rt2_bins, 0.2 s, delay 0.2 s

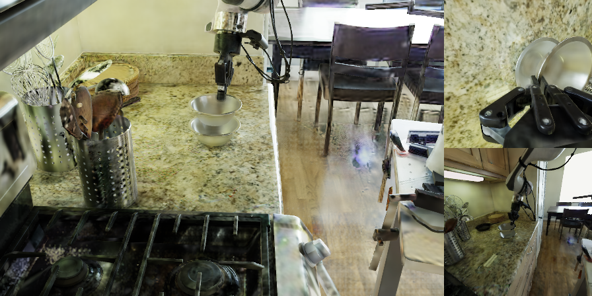R 617 -19 107, 0 44 -90, 0 90 44, 8. Camera 310 1142 625, 22 -84 -49, -97 -25 0

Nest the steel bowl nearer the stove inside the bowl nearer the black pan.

0 129 123 119 128 128 128 254
